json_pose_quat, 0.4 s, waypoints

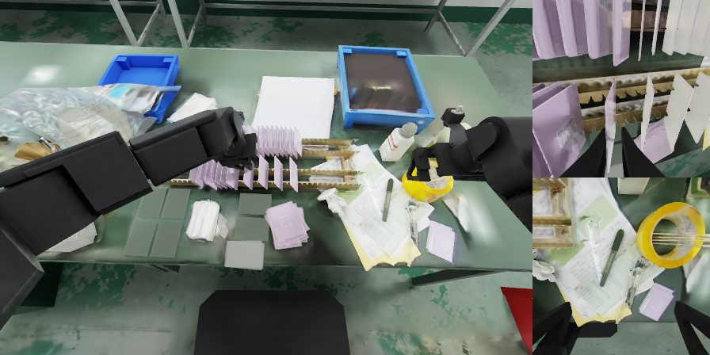R 479 -344 171, 17 0 -99, 0 -100 0, 99. L 555 75 87, -1 -26 -97, -3 -97 26, 13. Base. Camera 217 24 618, 50 0 -87, 0 -100 0
{"right": {"position": [0.479, -0.344, 0.171], "rotation": [0.002, 0.996, 0.000, 0.085], "gripper": 0.099}, "left": {"position": [0.555, 0.075, 0.087], "rotation": [0.129, 0.992, -0.016, -0.002], "gripper": 0.013}, "base": [0.000, 0.000, 0.000]}

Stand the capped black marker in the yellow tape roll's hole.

{"right": {"position": [0.487, -0.332, 0.138], "rotation": [-0.013, 0.992, -0.117, 0.041], "gripper": 0.052}, "left": {"position": [0.547, 0.081, 0.103], "rotation": [0.125, 0.992, -0.011, -0.015], "gripper": 0.014}}
